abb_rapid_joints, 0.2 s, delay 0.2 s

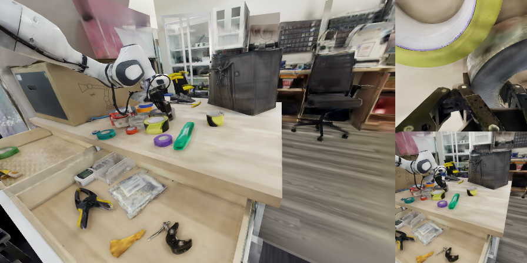R joints 0 58 -11 -62 7 139 12, 846 -123 31, 31 -12 -94, 37 93 0, 38. Camera 269 -600 281, 79 42 -44, 43 -90 -7
MoveAbsJ [-0.2,57.7,-11.5,-62.0,6.8,138.9,11.9], vmax, fine, tool0;
g_MoveTo 38.1;

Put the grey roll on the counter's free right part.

MoveAbsJ [0.2,55.4,-12.2,-62.2,6.6,137.0,11.9], vmax, fine, tool0;
g_MoveTo 0.3;
